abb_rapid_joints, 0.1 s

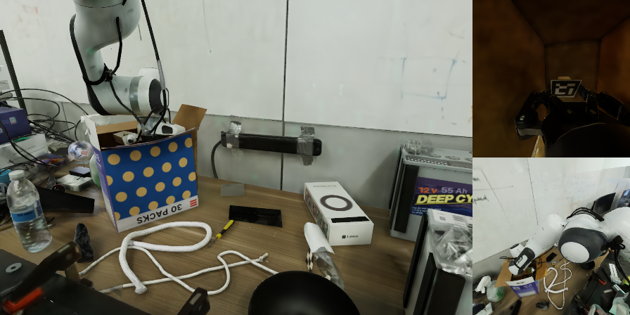R joints 25 60 2 -83 0 130 57, 560 302 59, -24 -4 -97, 51 85 -16, 65. Camera 5 -261 448, 83 42 -36, 45 -89 -3
MoveAbsJ [24.8,59.7,2.4,-82.6,0.2,129.7,57.4], vmax, fine, tool0;
g_MoveTo 65.3;

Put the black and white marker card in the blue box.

MoveAbsJ [23.6,62.2,3.6,-80.2,1.4,130.5,56.1], vmax, fine, tool0;
g_MoveTo 25.0;
